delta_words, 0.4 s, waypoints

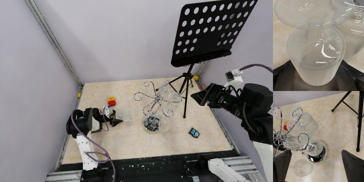R 296 444 334, -34 32 88, 89 41 19, 86. L -142 822 421, 94 8 33, 34 -5 -94, 67. Camera 845, -1 77 64, 100 2 0

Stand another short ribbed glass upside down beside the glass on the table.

R right 0 L down 6 away 1 tipaway 1 open 12
